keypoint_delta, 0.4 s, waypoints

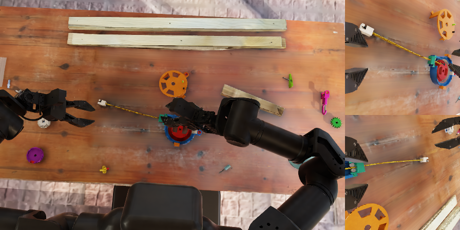R -20 1032 247, -59 76 27, 40 -1 92, 40. L -313 1056 242, 63 78 1, 3 -1 -100, 39. Camera 1122, 0 97 23, 100 0 0

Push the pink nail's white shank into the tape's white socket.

R390529518481482504479482504 L395480493478520510462520518
